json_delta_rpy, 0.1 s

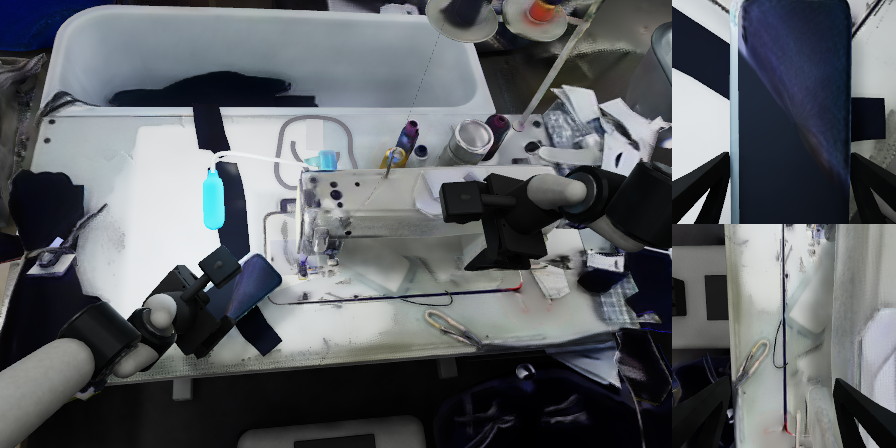R 360 -121 242, 0 35 -94, 100 -3 -1, 66. L 339 229 77, 31 -42 -86, -80 -61 1, 73. Camera 122 140 827, 42 -13 -90, -9 -99 10

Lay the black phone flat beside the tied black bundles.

{"right": {"position": {"x": 17.8, "y": -7.0, "z": 10.6}, "rotation": {"roll": -4.8, "pitch": -0.1, "yaw": 0.1}}, "left": {"position": {"x": 8.2, "y": 13.9, "z": -3.5}, "rotation": {"roll": 0.1, "pitch": 0.2, "yaw": 5.6}, "grip": 0.36}}
